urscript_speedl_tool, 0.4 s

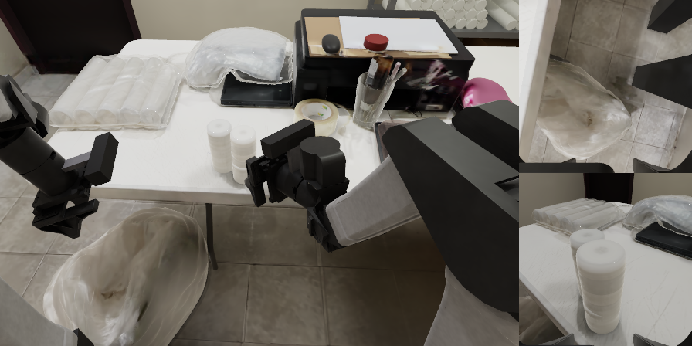R 1 468 413, -58 28 77, 80 1 60, 66. L -342 464 309, 25 97 2, 18 -2 -98, 63. Camera 514, -1 74 67, 100 1 0

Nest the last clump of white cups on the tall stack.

speedl(in_tool([0.001, -0.001, -0.001, 0.00, 0.00, 0.01]), a=5) # right
rq_move(25) # right
speedl(in_tool([0.000, 0.000, 0.000, 0.00, 0.00, 0.00]), a=5) # left
rq_move(36) # left
